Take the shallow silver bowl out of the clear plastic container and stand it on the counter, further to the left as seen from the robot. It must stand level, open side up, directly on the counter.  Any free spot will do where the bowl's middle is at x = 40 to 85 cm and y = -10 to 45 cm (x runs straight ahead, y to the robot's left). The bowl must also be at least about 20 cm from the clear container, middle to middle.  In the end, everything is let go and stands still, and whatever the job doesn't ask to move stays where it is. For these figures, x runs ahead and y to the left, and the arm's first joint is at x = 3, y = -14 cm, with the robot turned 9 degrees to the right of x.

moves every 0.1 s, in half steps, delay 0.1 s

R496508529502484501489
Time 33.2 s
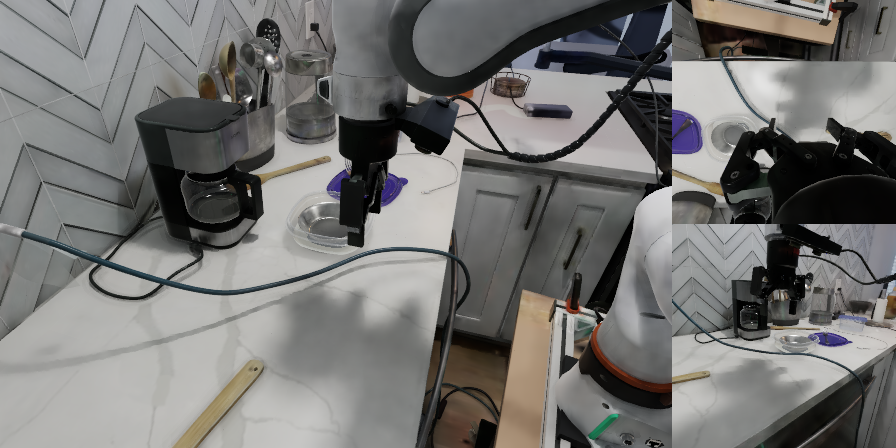C536 R512590367502600492467493406088e625503340

R492516560502468501489
R485528605505446504475
R476538638505432504483
R470546655507422505469
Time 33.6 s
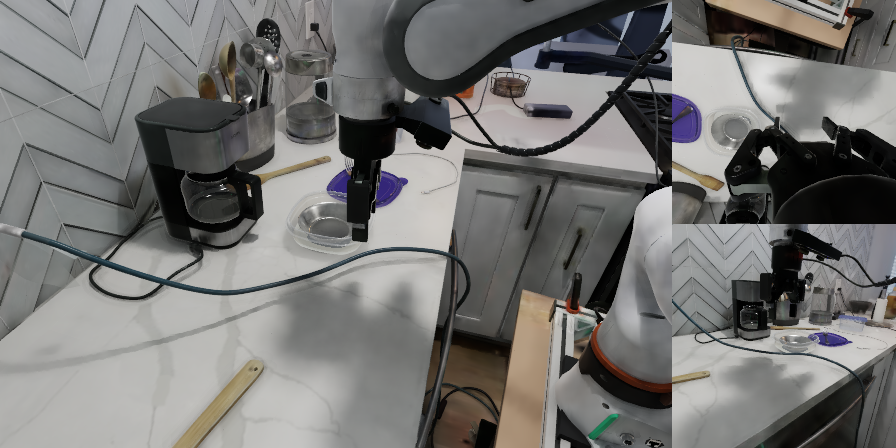C536 R512593374502600494482494402070e622502341

R468552660507418505478
R467564653507420503475
R466572644507424503485
R471574614506438502485
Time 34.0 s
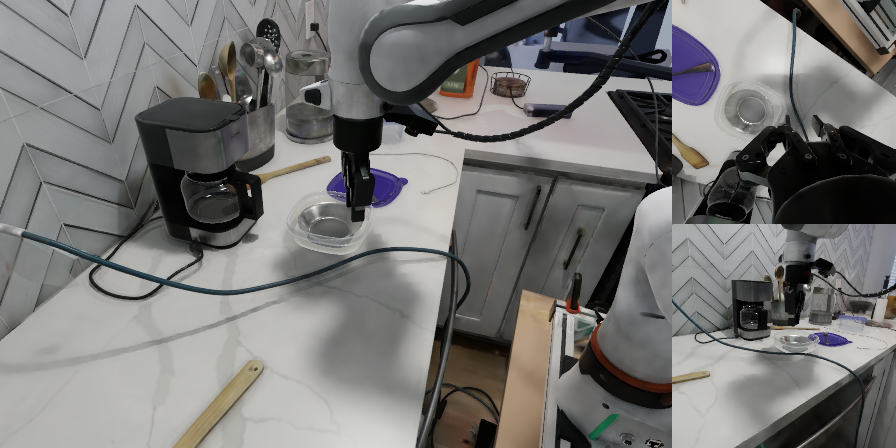C536 R510601396501600497521497402040e613502348

R474574585506452502491
R482550553504470502500
R485524530504482502500
R488504519504490502500
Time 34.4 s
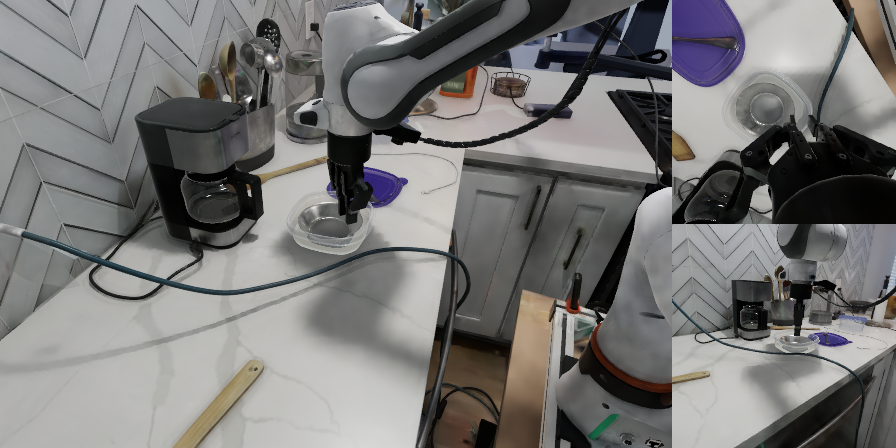C536 R507612408501600498541498409028e604503353

R490492513504492502500
R493490512504494502500
R494492513
R496496509
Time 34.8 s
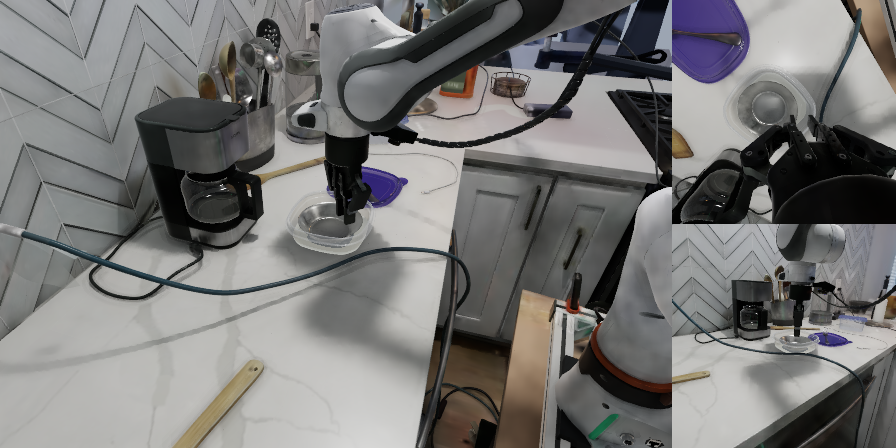C536 R506612409501600499544499410028e603503353

R497498507
R500500504
R500502504
hold
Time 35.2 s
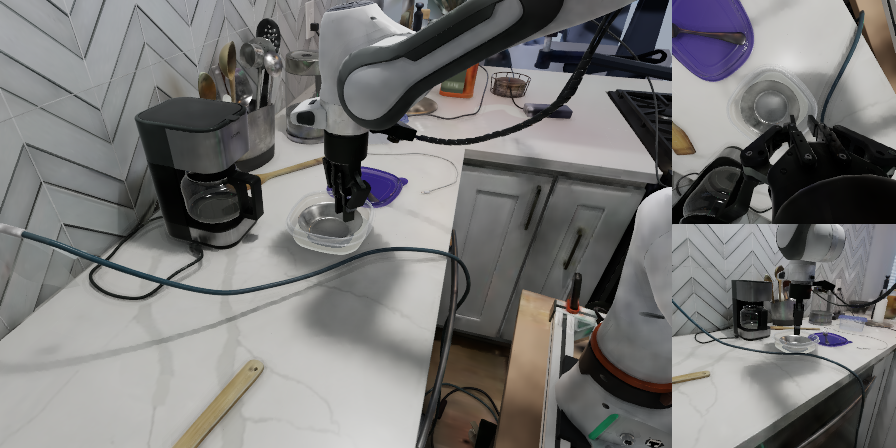C536 R506611409501600500545499411028e603503353

hold
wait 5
R499514497
R497530497
R498542495
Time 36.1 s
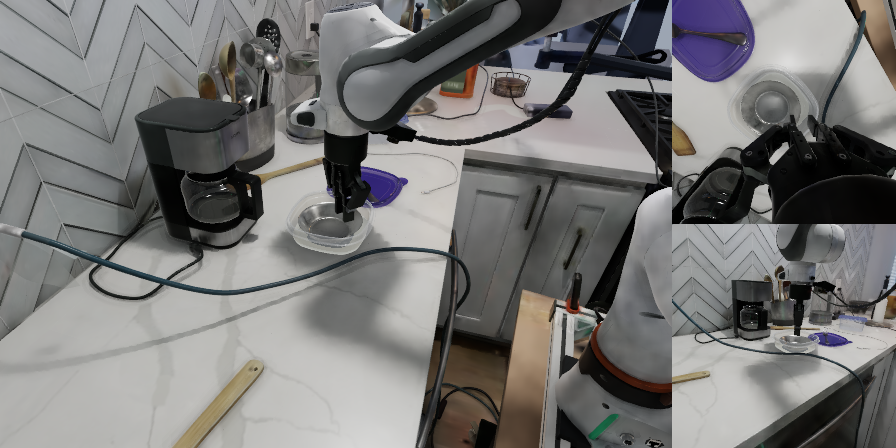C536 R506612410501600500545500411028e602503353

R501550492
R504550491
R505546489
R503542488
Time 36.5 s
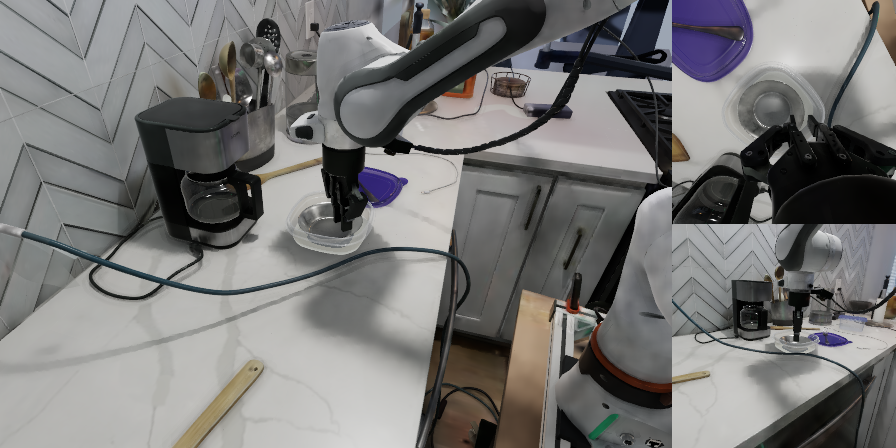C536 R505618410501600500545500411028e599504355

R503540488
R504538486
R504536486
R504526486
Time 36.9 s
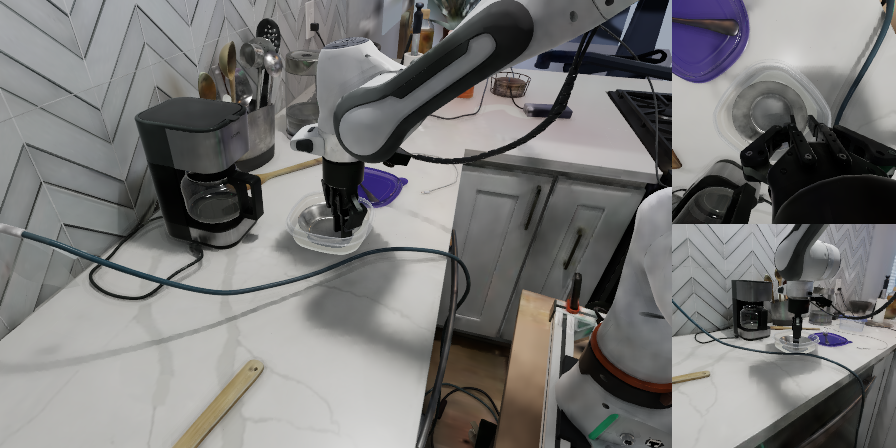C536 R505624411501600501545500411028e597504356

R504516486
R502508486
R502504486
R502502486497500503472
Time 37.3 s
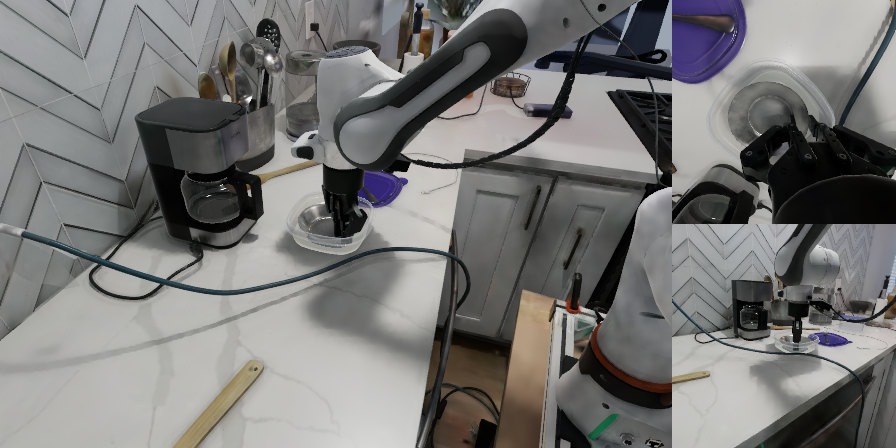C536 R506626411501600501545500411028e596505356

R501500487497500503472
R500498489499500502475
R501496492499500502483
R504502491498500499485
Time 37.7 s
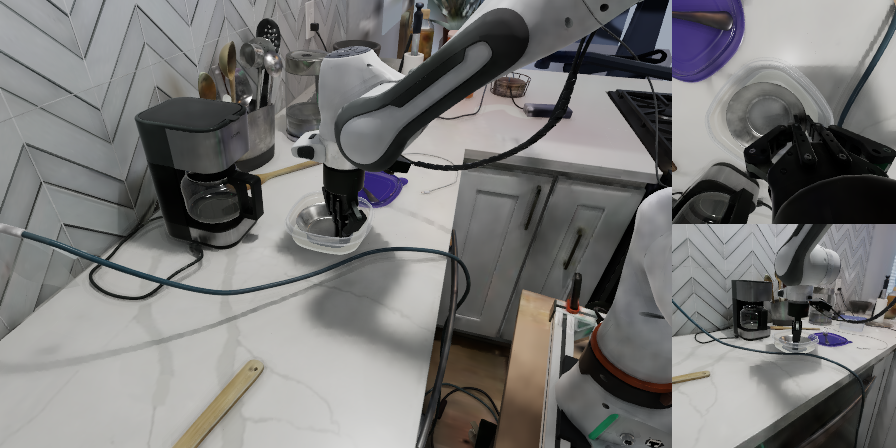C536 R505626410500600500545500411015e596504356

R506506492498500499485
R505506493498500499486
R504506495
R504506495
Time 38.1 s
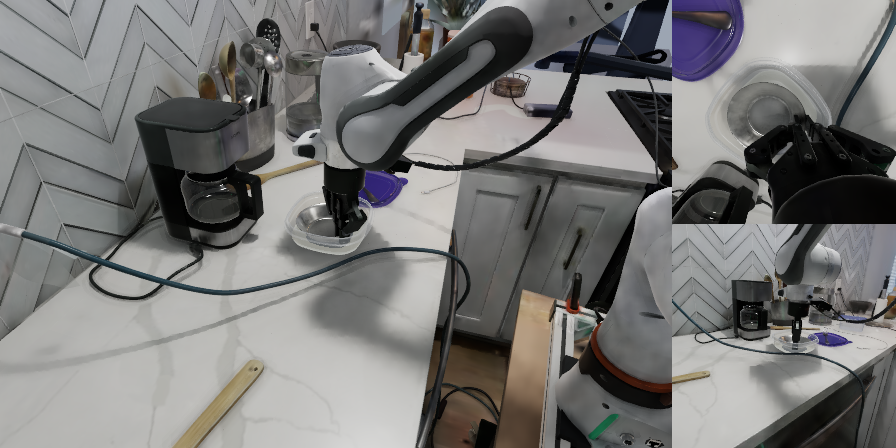C536 R505626409499600500545501411015e597504356

R504506495
R503506497
R506500496501500498490
R506494496503500499490
R508486497508500501490
R507480499513502506490
R508472501520502509490
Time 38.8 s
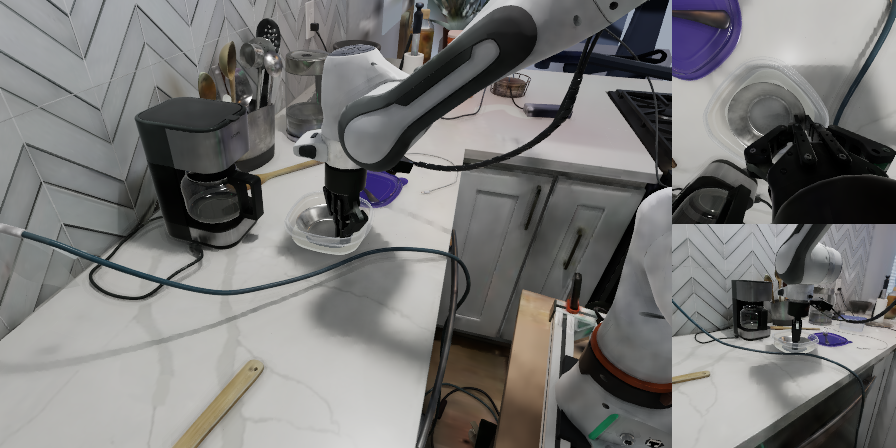C536 R505625409498600501546501411014e598504355

R510466502525502508490
R510462502527504509488
R510458502528504512489
R507456505529506513490
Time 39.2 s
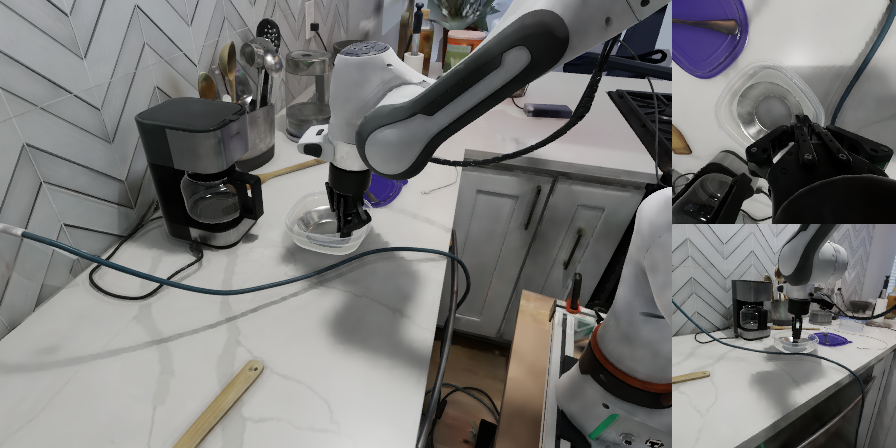C536 R506622408494599510546512412009e604503352

R508454508529506513492
R501450507533516514494
R496446509537528516495
R487444510543544516500
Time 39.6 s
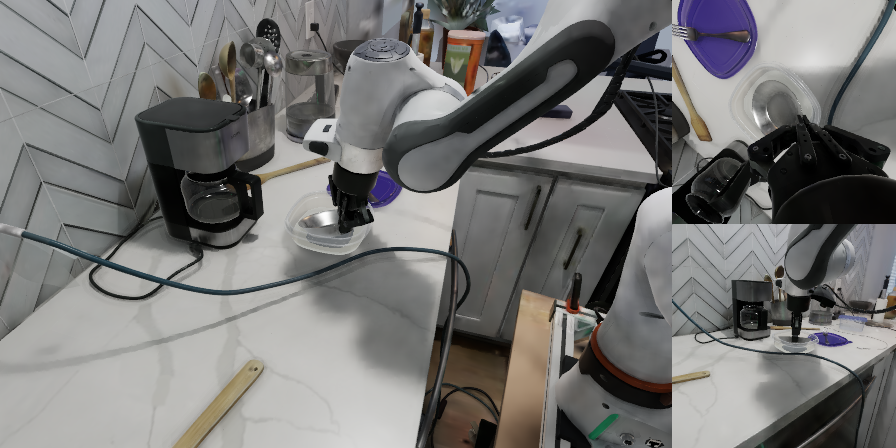C536 R506617407489596524542526413003e610502348

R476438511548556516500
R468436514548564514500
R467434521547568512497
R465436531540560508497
